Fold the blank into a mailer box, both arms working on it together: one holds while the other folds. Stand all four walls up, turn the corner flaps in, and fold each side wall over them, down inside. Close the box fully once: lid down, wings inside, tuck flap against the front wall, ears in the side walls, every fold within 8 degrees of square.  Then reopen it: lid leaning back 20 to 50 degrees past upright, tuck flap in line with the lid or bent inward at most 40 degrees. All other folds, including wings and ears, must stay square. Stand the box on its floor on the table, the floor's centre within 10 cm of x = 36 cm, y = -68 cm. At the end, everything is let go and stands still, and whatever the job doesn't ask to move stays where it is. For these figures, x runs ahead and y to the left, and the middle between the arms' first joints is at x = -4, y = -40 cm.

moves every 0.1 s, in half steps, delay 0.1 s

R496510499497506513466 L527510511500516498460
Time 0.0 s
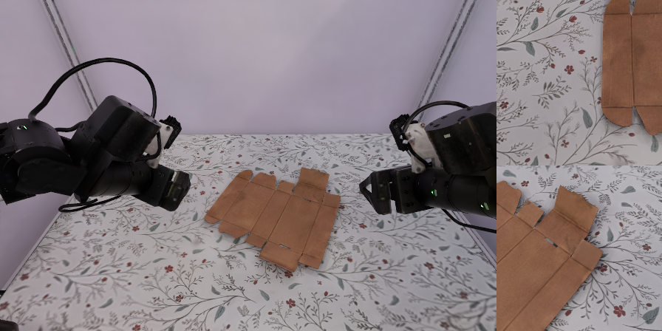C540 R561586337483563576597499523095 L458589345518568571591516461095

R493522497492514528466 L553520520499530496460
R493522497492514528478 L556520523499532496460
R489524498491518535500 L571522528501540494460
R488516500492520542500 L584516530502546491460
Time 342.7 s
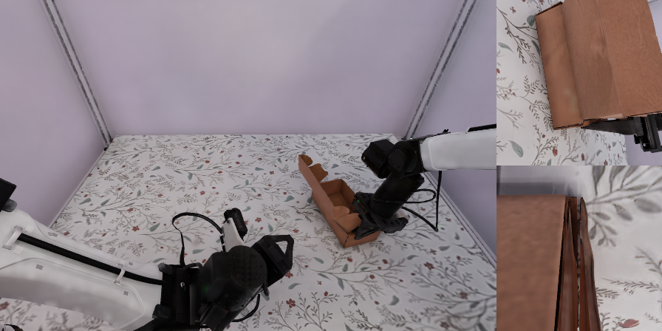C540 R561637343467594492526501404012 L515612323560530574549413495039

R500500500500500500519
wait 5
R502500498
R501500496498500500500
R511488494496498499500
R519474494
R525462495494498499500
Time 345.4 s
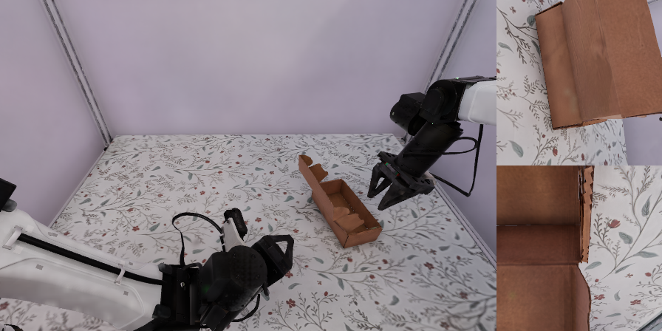C540 R566609346460591490526501404034 L515612323560530574549413495039

hold
hold
R500504502
R500504502
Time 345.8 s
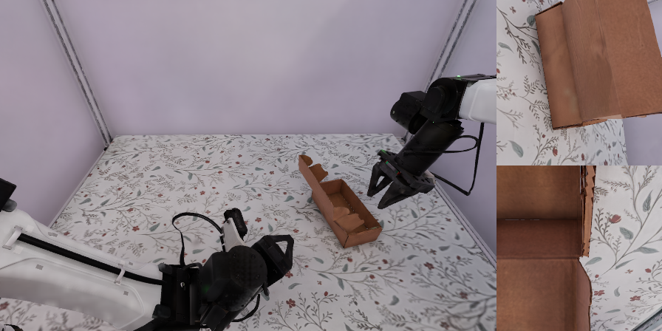C540 R566608346459591490527501404034 L515612323560530574549413495039

R500504502
R500504502
R500504502
R500504502
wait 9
R486514503502502502500
R473528508504504501500
R475528507
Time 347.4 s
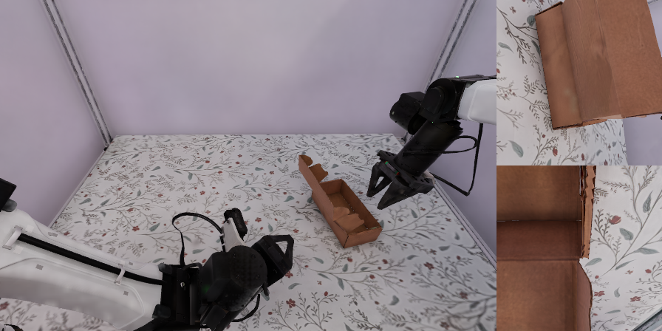C540 R565609346459591490526502404034 L515612323560530574549413495039

R470534502
R469534500
R471538498
R477530497
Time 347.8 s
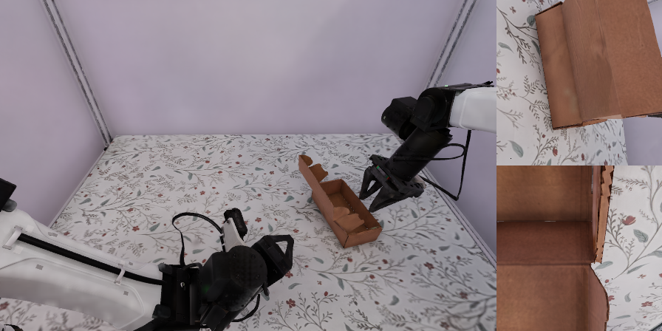C540 R561613346459591492525503403034 L515612323560530574549413495039

R483526495
R484524493498500500500
R485524489
R483524489
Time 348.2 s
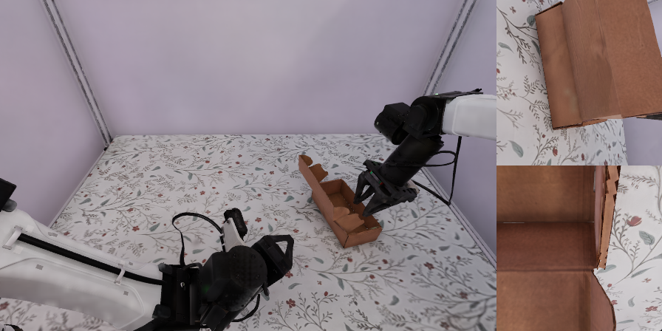C540 R559616346459591492525503403034 L515612323560530574549413495039

R483524487496498501500
R485526487
R487522488
R490518490
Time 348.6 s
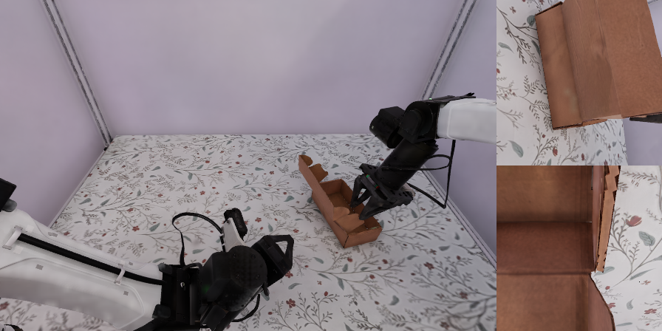C540 R558617345459591491526502403034 L515612323560530574549413495039

R490514492
R493512493
R492512491
R494508491
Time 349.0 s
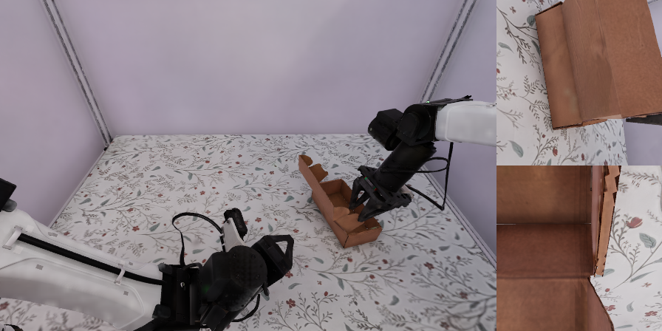C540 R557619345459591491526502403034 L515612323560530574549413495039

R495504495
hold
hold
hold
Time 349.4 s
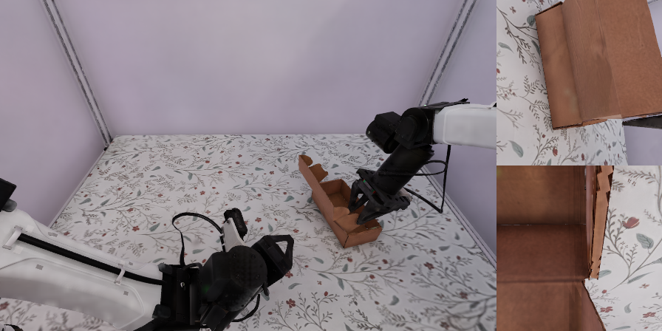C540 R557620344459591490526501403034 L515612323560530574549413495039

hold
hold
R500500500500500498482
R502500500500500498482
R502500500500500498488
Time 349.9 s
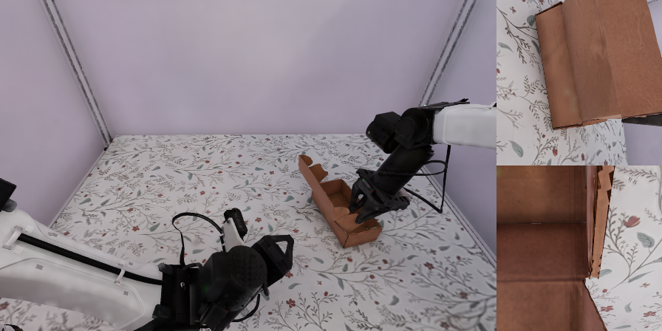C540 R557620344459590490526501403017 L515612323560530574549413495039

hold
hold
hold
R502500500500500498484
R502500500500500498484
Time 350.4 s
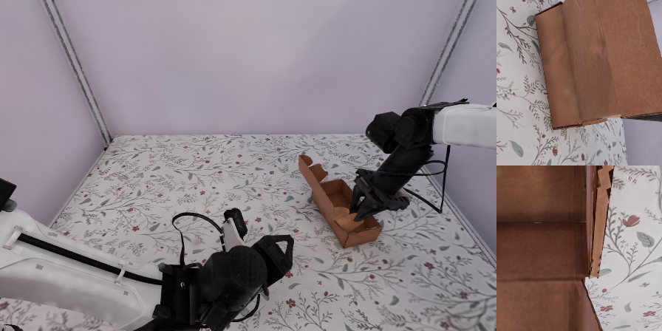C540 R557620344459590490526501403008 L515612323560530574549413495039

R502500500500500498493
hold
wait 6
R498498502502500500526
R498498502500500500526
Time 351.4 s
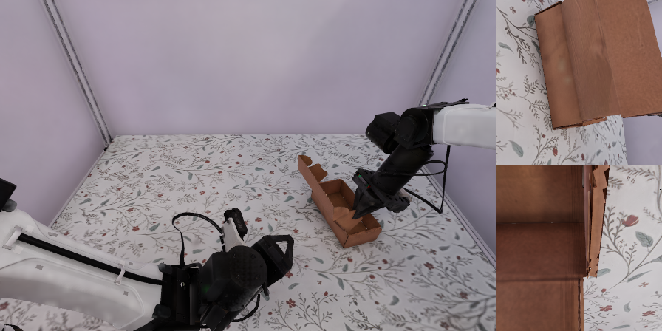C540 R557620344459591490526501403004 L515612323560530574549413495039

R498498502500500502521
hold
hold
hold
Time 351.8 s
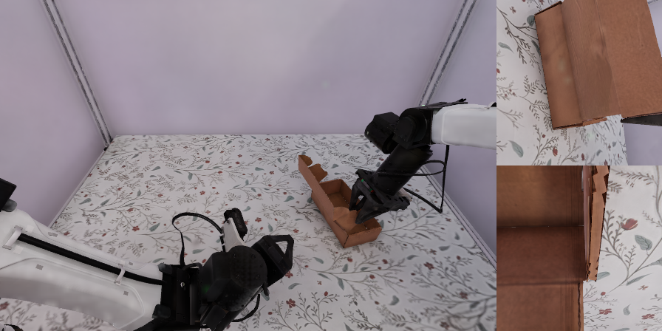C540 R557620344460591489526500403026 L515612323560530574549413495039

hold
hold
hold
hold
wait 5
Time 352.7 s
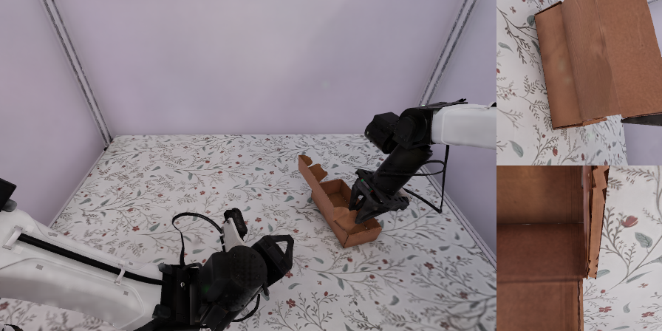C540 R556620344459591489526500403026 L515612323560530574549413495039

hold
R516472491496496499500
R531448481492494500500
R542416495491494508500
R551402508489496517500
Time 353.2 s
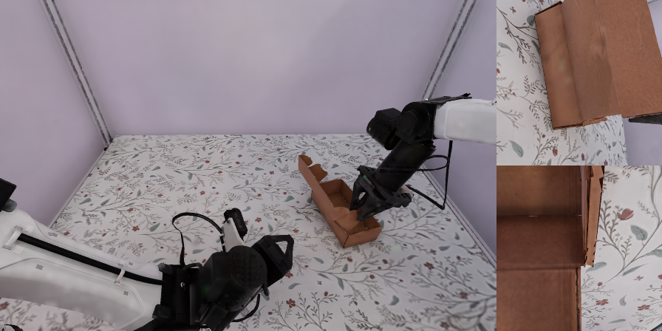C540 R558616344459590488527500404026 L515612323560530574549413495039

R533416532490498518500
R511446545485498517500
R494478542480496514500
R487498537484496511500
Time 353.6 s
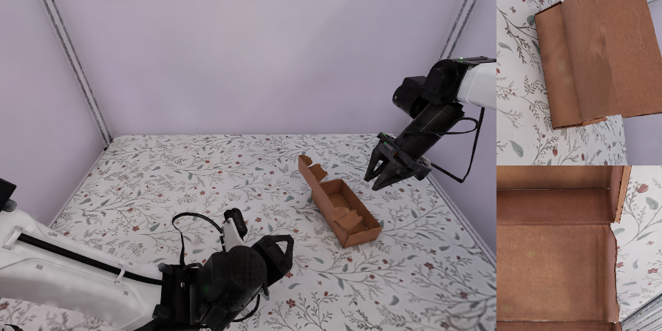C540 R562601355450586489526503403026 L515612323560530574549413495039

R490498529488496511500
R495496526493498507500
R497496527495500507500
R501500522495500505500
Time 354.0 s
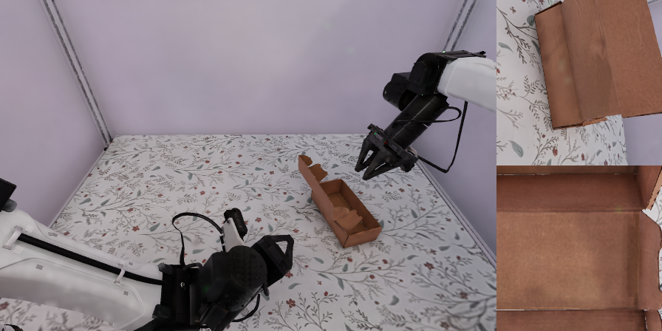C540 R560600360447584487527502404026 L515612323560530574549413495039

R500504518495500503500
R501504516
R501504514496500503500
R501506514
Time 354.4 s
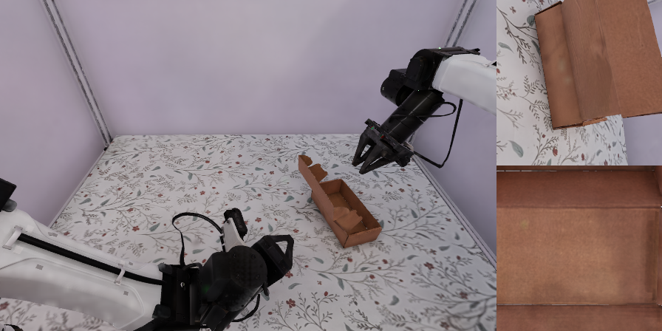C540 R559600364446583487527502404026 L515612323560530574549413495039

R501506514
R502506512
R503508505
R506510499494500501500
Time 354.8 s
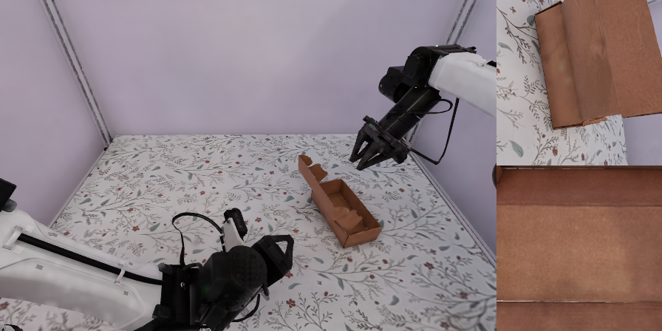C540 R559599366445583487527503404026 L515612323560530574549413495039

R506508499
R506508499
R506508499
R504508501
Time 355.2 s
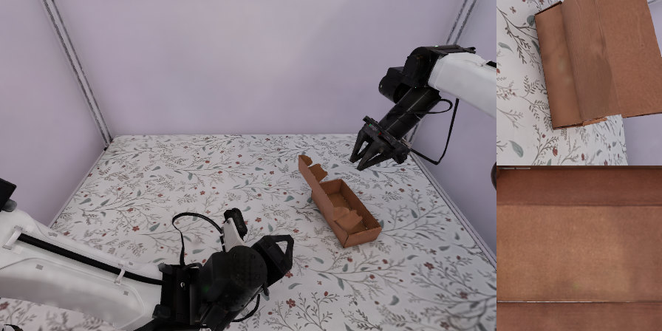C540 R559599366445583487527502404026 L515612323560530574549413495039

R502506500
hold
hold
hold
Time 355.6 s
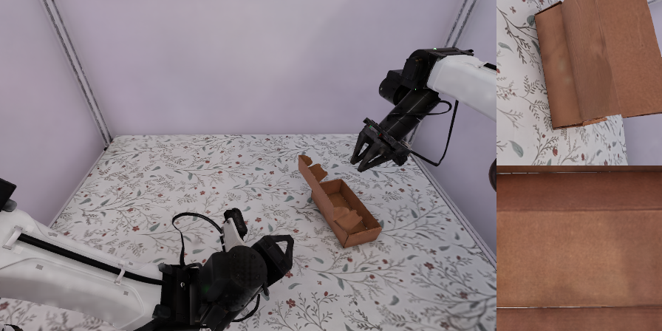C540 R560601366445582485527501404026 L515612323560530574549413495039

hold
R493510526506500509510
R484522552510498518510
R480536573513498522507
R479544586515498523500
R473546585519498523500
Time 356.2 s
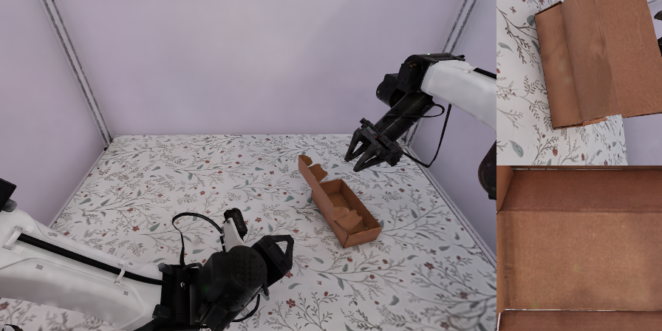C540 R558606373439578486527504404036 L515612323560530574549413495039

R466540584521498524500
R459540570519500523500
R456542556517500521500
R463532538511500516500
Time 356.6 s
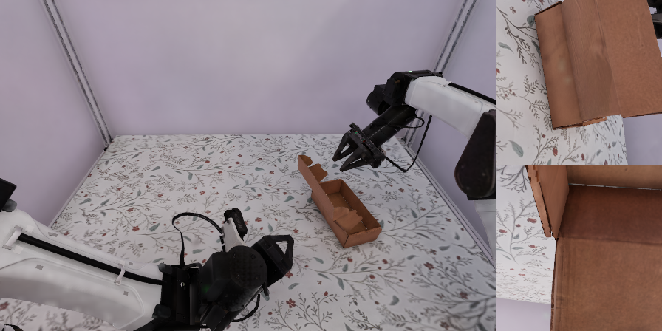C540 R555612382432573490526511404036 L515612323560530574549413495039

R465530517500500508500
R466532505488502502500
R464530495483502497500
R463522489481500496500
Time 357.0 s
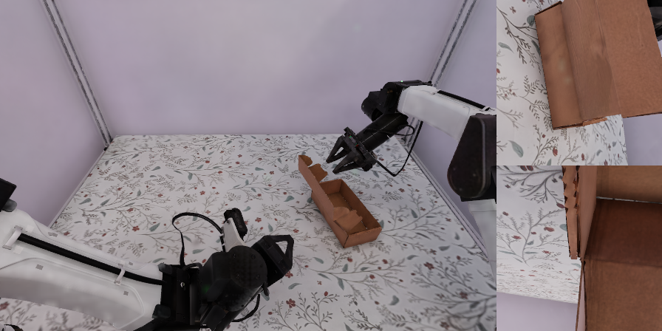C540 R552618385430571490525512404036 L515612323560530574549413495039

R469512486479500496500
R477506486483500495500
R482510490485502495500
R482510493487502497500
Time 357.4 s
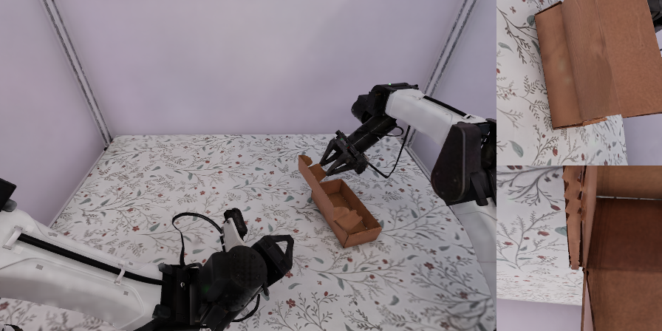C540 R548620385431571486526507404036 L515612323560530574549413495039

R480510500491500498500
R478512502493500497500
R481510496491500498500
R484506491491500498500
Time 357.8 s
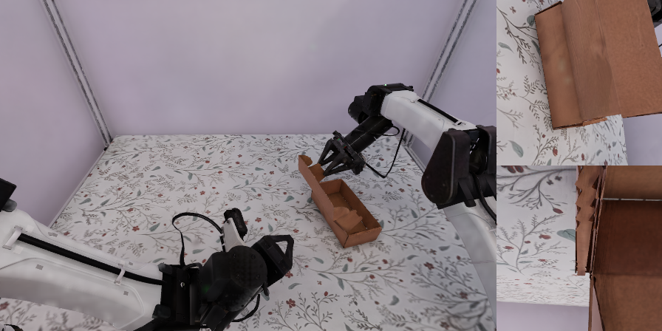C540 R547621386431570485526505404036 L515612323560530574549413495039

R488502492493500497500
R490502492495500497500
R490502492
R490504492
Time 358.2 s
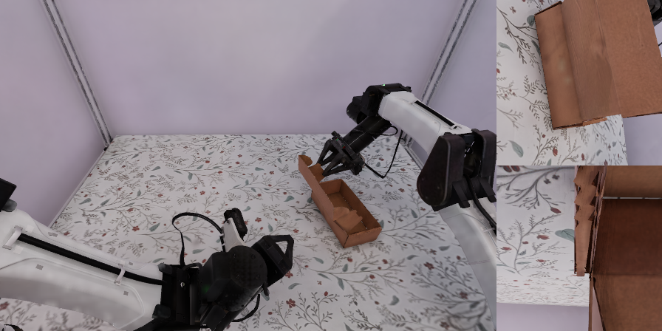C540 R547621386431570484526503404036 L515612323560530574549413495039

R491506494
R495506495
R500504498
R504504499
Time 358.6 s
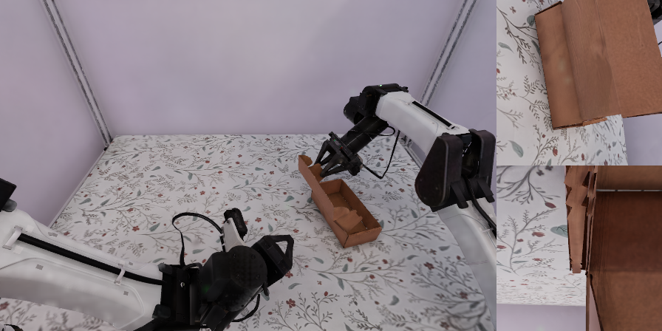C540 R545621385431570482527502404036 L515612323560530574549413495039

R504504501
R504504501
R504502501
R504502501
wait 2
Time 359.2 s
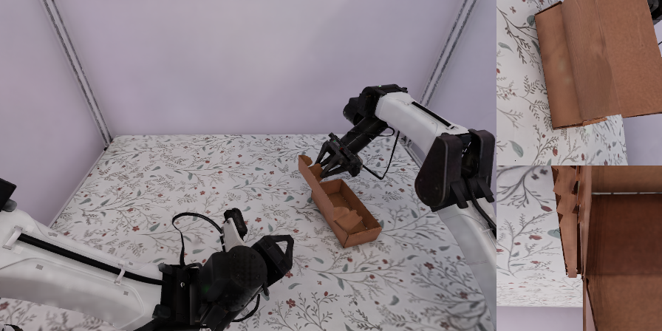C540 R545621385432571482527501404036 L515612323560530574549413495039

hold
R500500500500500502490
R500498498502500502490
R499498496502500502483
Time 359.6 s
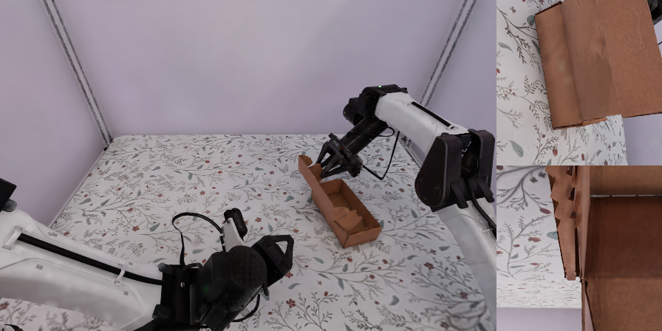C540 R545622384432571481527499404030 L515612323560530574549413495039

R498486500504500501490
R498466509511500504477
R498456511513500503483
R498458511513500503493
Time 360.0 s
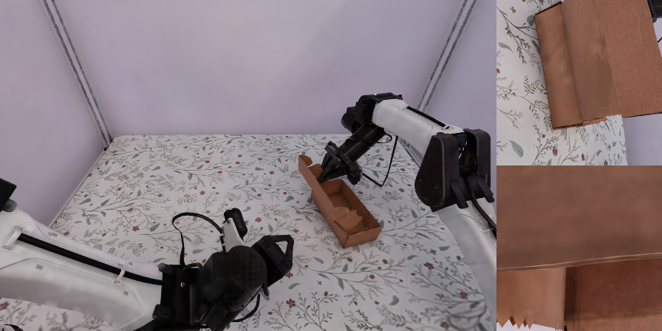C540 R546627383433571478527495404005 L515612323560530574549413495039

R496458511513500503500
R496458511513500503500
R496460509513500503500
R499466506509500502500
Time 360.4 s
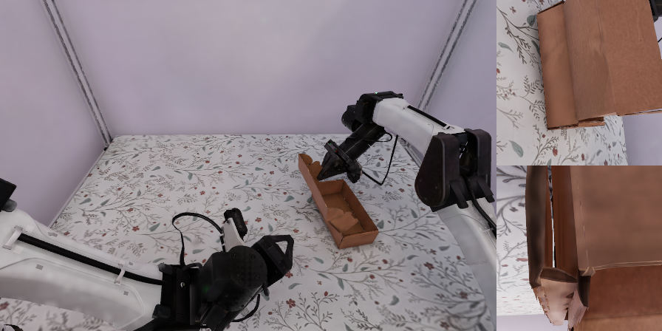C540 R545625384432571480527498404001 L515612323560530574549413495039

R499476504507500503500
R500492500
R499508496
R499512494496500499528
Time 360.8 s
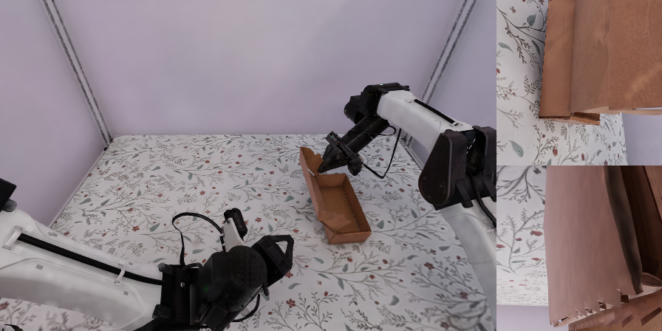C540 R545620384432571483527502404001 L515612323560530574549413495039

R499510496496500501528
R500508498498500500522
R500506500
R498504500
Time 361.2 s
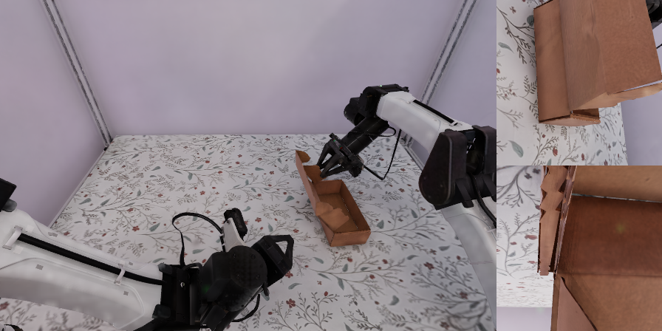C540 R545621384432571482527500404028 L515612323560530574549413495039

hold
hold
hold
hold
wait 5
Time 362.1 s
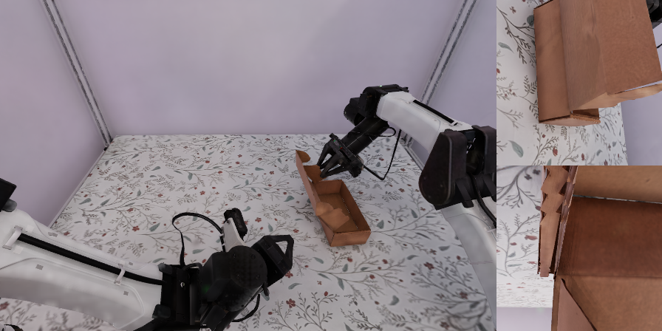C540 R545621384432571482527501404028 L515612323560530574549413495039

R500504498
R500504498
R494504509500510502500
R488504519504518501500
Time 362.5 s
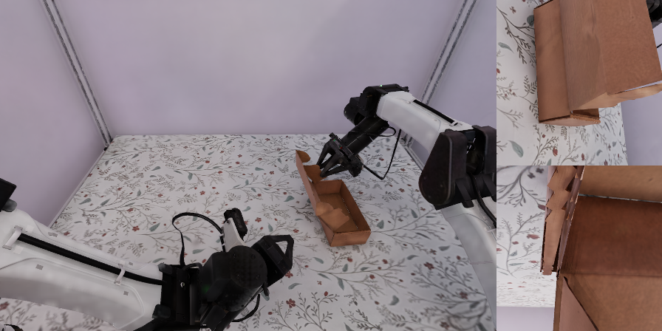C540 R545621384432571482526501404028 L515612323560530574549413495039

R485502515502522502500
R483484518509524502500
R480472512509522502500
R480476504507520503500
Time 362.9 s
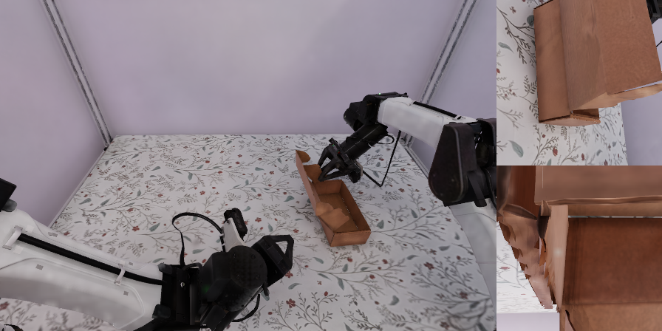C540 R545625385431571487517498401028 L515612323560530574549413495039

R484482503504512501500
R492490502500506500500
R495492507500502500495
R497492507500502498495
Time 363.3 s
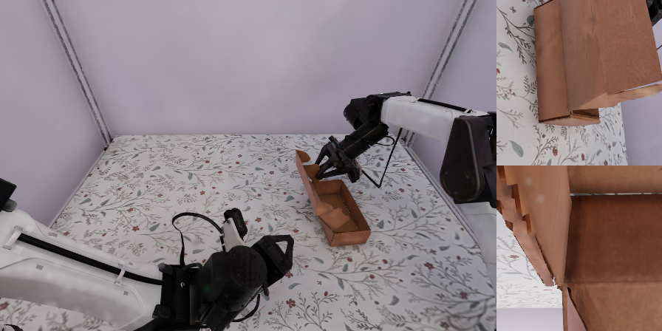C540 R543622385430571492511500401027 L515612323560530574549413495039

R498496509500502498493
R499506504
R501514504493500497495
R501518504491500498500
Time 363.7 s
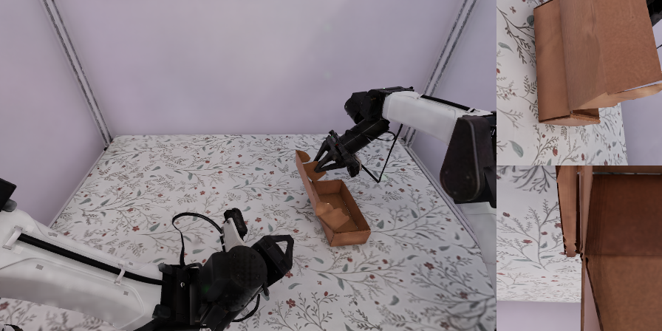C540 R542618387429570495511504401020 L515612323560530574549413495039

R501524506491500498495
R503532504491500496500
R504532499491500496500
R504530497491500498500
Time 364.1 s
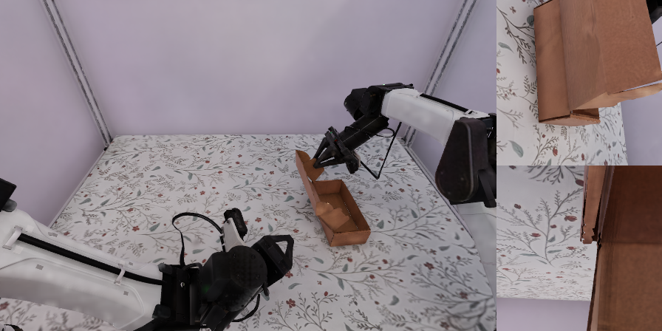C540 R542618389429570495511504401016 L515612323560530574549413495039

R504528497491500498500
R504528497491500498500
R501528496491500498500
R501530496491500498500
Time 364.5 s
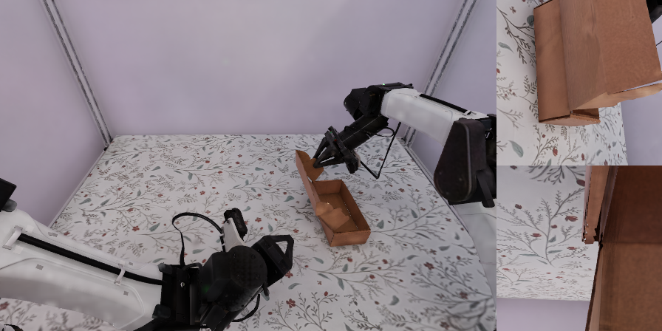C540 R542618389429570495511504401016 L515612323560530574549413495039

R501528496493500497500
R501520496
R502508498
hold
